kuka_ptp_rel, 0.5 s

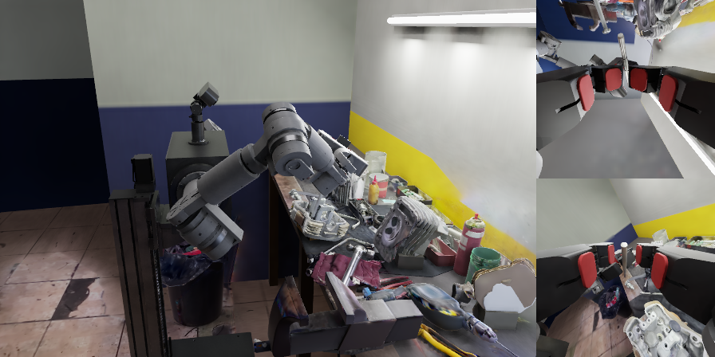R joints 40 72 117 95 76 47 -104, 552 98 316, 23 96 -17, 79 -28 -55, 57. L joints 49 52 -64 -79 41 -63 74, 530 147 269, 22 -96 15, 98 22 -1, 2. Torso joints 580. Base. Head 0 45. Camera 104 -1324 724, 14 93 -34, 99 -15 0

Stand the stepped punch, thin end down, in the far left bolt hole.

R: PTP_REL {A1 -0.74, A2 0.61, A3 0.51, A4 -0.26, A5 1.06, A6 -0.25, A7 -1.04}
R: GRIP(0.0)
L: PTP_REL {A1 0.17, A2 -0.12, A3 -0.01, A4 -0.04, A5 -0.09, A6 -0.11, A7 0.02}
L: GRIP(0.0)
